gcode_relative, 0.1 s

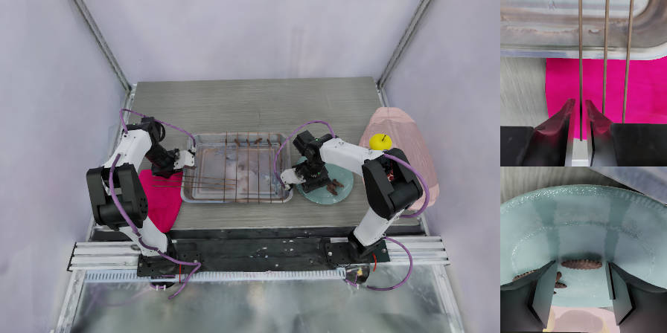R 266 -219 23, 0 -2 -100, 94 33 0, 56. L 297 315 68, -2 -27 -96, -100 3 1, 9. Camera -154 37 941, 47 -1 -88, -5 -100 -1

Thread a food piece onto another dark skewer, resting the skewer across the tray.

T1 G91 G1 X0.1 Y-0.1 Z3.3 A0.0 B-0.3 C0.0 S40.1
T2 G91 G1 X0.2 Y1.0 Z2.0 A0.2 B0.0 C0.1 S0.0
